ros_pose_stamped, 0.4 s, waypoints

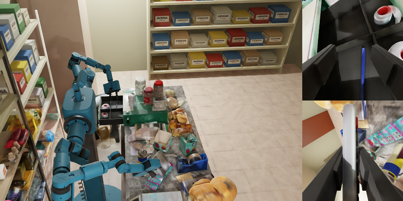R 479 -483 291, 64 49 -59, -72 13 -68, 17. L 204 469 118, 16 -71 -68, -90 17 -39, 50. Camera 341 -1552 1530, 8 81 -58, 100 -9 0
right_pose: {position: {x: 0.4787, y: -0.4826, z: 0.2912}, orientation: {x: -0.653, y: 0.607, z: -0.079, w: 0.445}}
right_gripper: {position: 0.0170}
left_pose: {position: {x: 0.2042, y: 0.4690, z: 0.1176}, orientation: {x: 0.528, y: -0.750, z: 0.369, w: 0.152}}
left_gripper: {position: 0.0502}

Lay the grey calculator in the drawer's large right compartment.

right_pose: {position: {x: 0.5363, y: -0.3388, z: 0.3233}, orientation: {x: -0.892, y: 0.192, z: -0.258, w: 0.318}}
right_gripper: {position: 0.0000}
left_pose: {position: {x: 0.2049, y: 0.4698, z: 0.1172}, orientation: {x: 0.528, y: -0.750, z: 0.370, w: 0.150}}
left_gripper: {position: 0.0499}
